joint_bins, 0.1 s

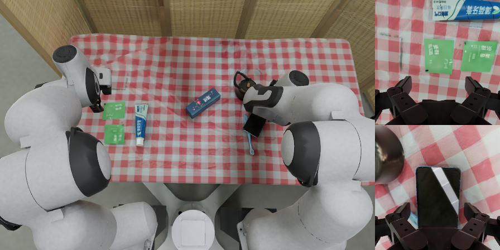R joints 4 18 -6 -142 21 158 -38, 462 -270 31, -1 11 -99, -49 -87 -9, 85. L joints 19 6 -1 -138 0 144 56, 473 400 133, 0 0 -100, -99 -12 0, 85. Camera 69 42 1092, 30 1 -95, 3 -100 0

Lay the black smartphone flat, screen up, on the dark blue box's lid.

128 128 128 128 128 128 128 255 128 128 128 128 128 128 128 255
